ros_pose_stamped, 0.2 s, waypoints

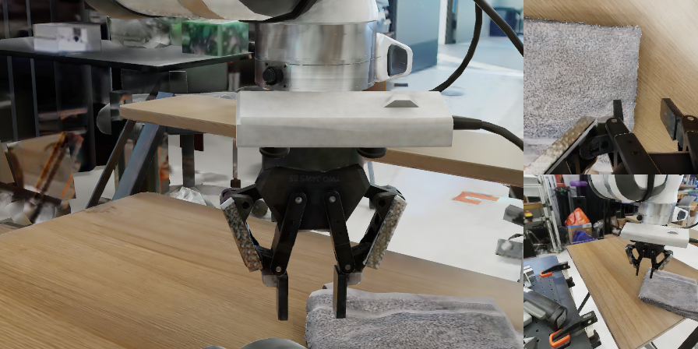R 572 -52 57, 0 0 -100, -66 75 0, 40. Camera 104 -382 312, 75 61 -26, 63 -78 0
pose: {position: {x: 0.5716, y: -0.0524, z: 0.0569}, orientation: {x: -0.356, y: 0.935, z: 0.001, w: 0.001}}
gripper: {position: 0.0404}

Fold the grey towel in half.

pose: {position: {x: 0.5737, y: -0.0542, z: 0.0474}, orientation: {x: -0.356, y: 0.934, z: -0.002, w: 0.002}}
gripper: {position: 0.0400}
